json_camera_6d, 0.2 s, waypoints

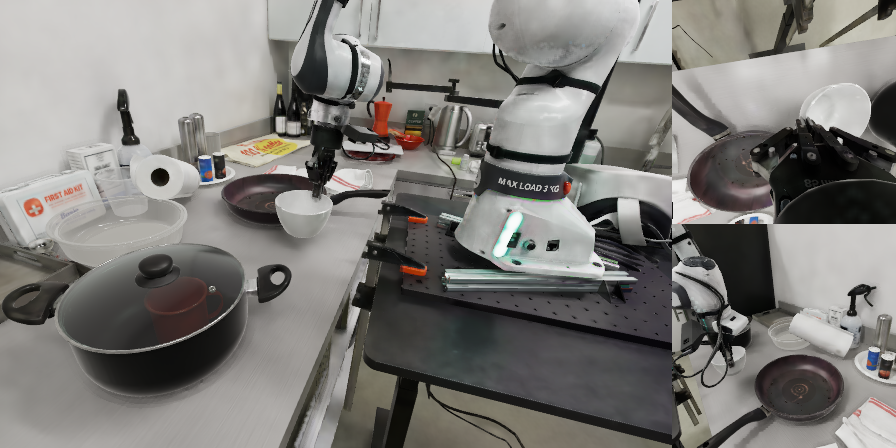R -46 -71 797, -17 94 29, -42 19 -89, 6. Camera 432, 7 -89 -46
{"arm": {"position": [-0.046, -0.071, 0.797], "rotation": [0.890, 0.275, -0.363, -0.421, 0.192, -0.887], "gripper": 0.006}}

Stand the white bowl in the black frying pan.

{"arm": {"position": [-0.074, -0.126, 0.852], "rotation": [0.820, 0.308, -0.482, -0.542, 0.148, -0.827], "gripper": 0.000}}
